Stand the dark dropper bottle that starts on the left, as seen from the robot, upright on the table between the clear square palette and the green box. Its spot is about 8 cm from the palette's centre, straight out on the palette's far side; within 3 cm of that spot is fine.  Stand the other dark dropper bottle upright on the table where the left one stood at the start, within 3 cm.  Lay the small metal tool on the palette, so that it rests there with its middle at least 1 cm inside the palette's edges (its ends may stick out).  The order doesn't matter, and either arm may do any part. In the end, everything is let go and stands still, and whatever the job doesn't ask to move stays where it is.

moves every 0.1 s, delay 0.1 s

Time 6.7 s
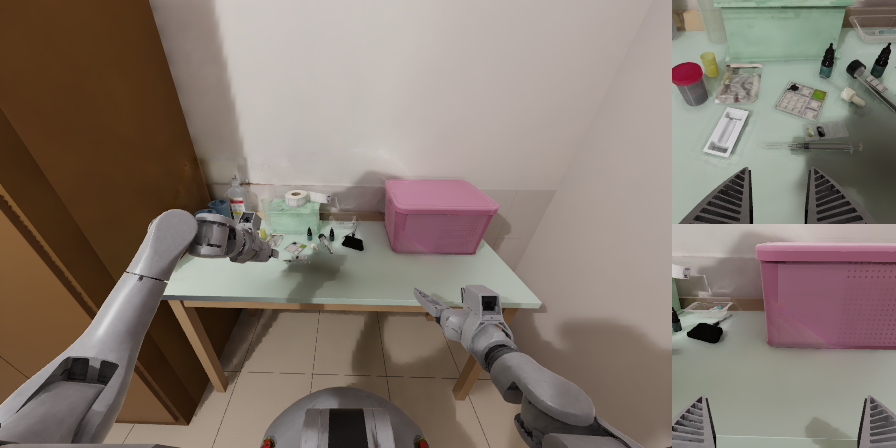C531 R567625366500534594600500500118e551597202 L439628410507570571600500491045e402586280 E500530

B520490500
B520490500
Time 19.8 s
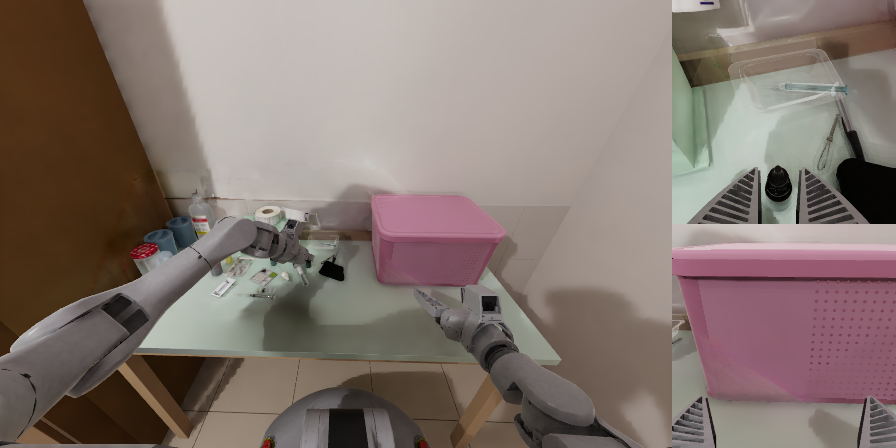C530 R574617367500534594600500500118e558590204 L476636426523571567595500468030e412563301 E500530

L500500500500500500481
L500500500500500500481
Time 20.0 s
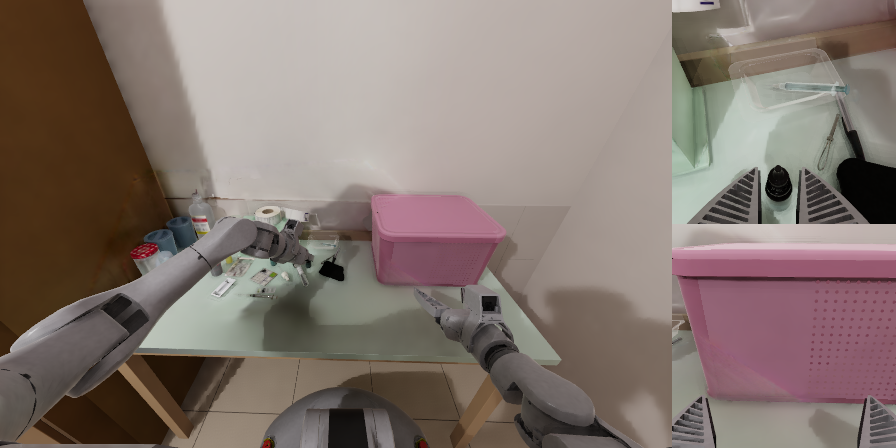C530 R574617367500534594600500500118e558590204 L476636426523571567595500467025e412563301 E500530

L500500500500500500491
L500500500500500500494
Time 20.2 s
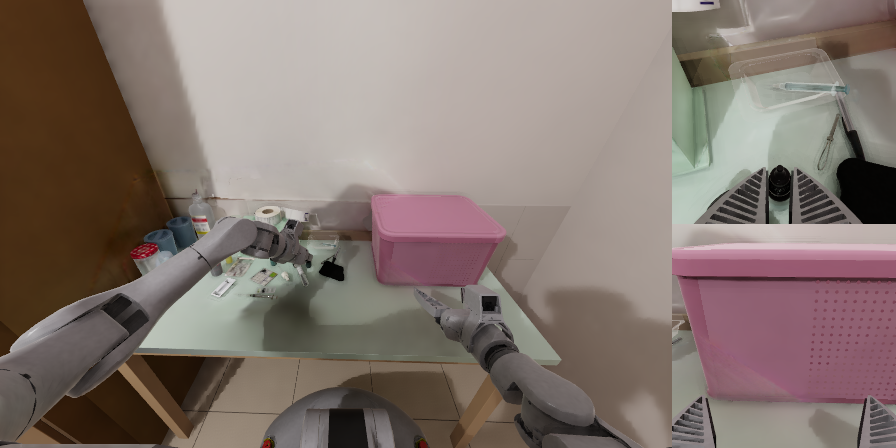C530 R574617367500534594600500500118e558590204 L476636426523571567595500467017e412563301 E500530

L500500500500500500494
L500500500500500500494
L500495500500500500504
L500490500
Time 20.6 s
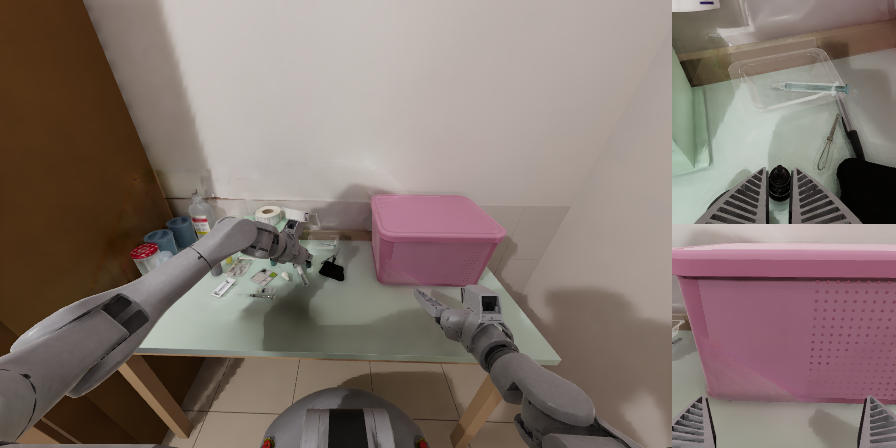C530 R574617367500534594600500500118e558590204 L476636426523571567595500468017e412563301 E500530

L501484499
L500480499
